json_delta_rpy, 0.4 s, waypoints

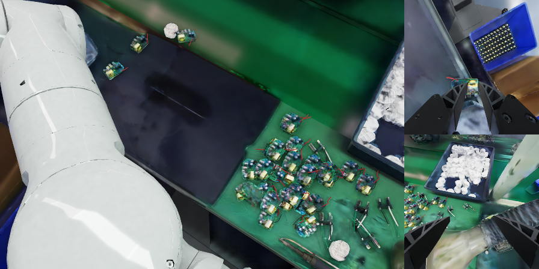R 357 -316 229, 53 14 -83, 25 -97 -1, 89. L 139 696 20, 0 0 -100, -90 43 0, 30. Camera 39 141 805, 31 20 -93, 55 -83 0

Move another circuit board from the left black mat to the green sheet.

{"left": {"position": {"x": 0.3, "y": -0.1, "z": -0.4}, "rotation": {"roll": -0.1, "pitch": -0.1, "yaw": -0.4}, "grip": 0.00}}
